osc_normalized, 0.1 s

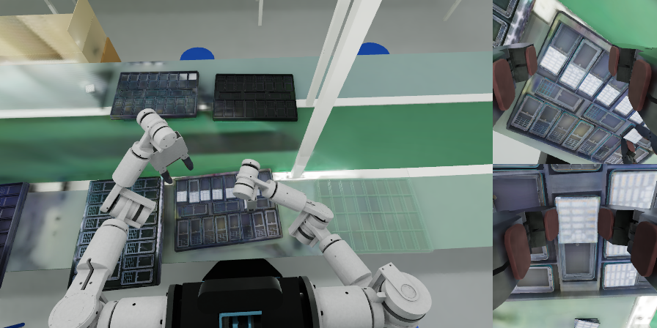R 461 -52 22, 2 -1 -100, 100 2 2, 53. L 583 278 159, 1 -1 -100, 55 -84 1, 102. Camera 48 -6 1288, 45 -3 -89, -5 -100 1

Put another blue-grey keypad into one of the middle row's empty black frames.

[0.000, 0.000, 0.000, 0.001, -0.004, 0.001, -0.05, 0.000, 0.000, 0.000, 0.000, 0.000, 0.000, -0.99]
